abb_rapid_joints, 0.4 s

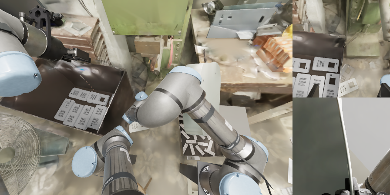R joints -30 -149 -91 -159 72 148, 336 -144 140, -10 -81 58, -64 50 58, 7. L joints -45 -52 -111 -85 70 41, 373 352 430, 49 0 -87, 0 -100 0, 88. Camera 64 -9 760, 44 15 -88, 15 -98 -9
T_ROB_R: MoveAbsJ [-29.5,-148.7,-90.6,-158.5,71.9,147.6], vmax, fine, tool0;
T_ROB_R: g_MoveTo 6.5;
T_ROB_L: MoveAbsJ [-44.7,-52.0,-111.1,-85.3,69.6,40.7], vmax, fine, tool0;
T_ROB_L: g_MoveTo 87.6;

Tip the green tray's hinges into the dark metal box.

T_ROB_R: MoveAbsJ [-29.6,-150.9,-89.0,-160.3,72.2,148.0], vmax, fine, tool0;
T_ROB_R: g_MoveTo 0.0;
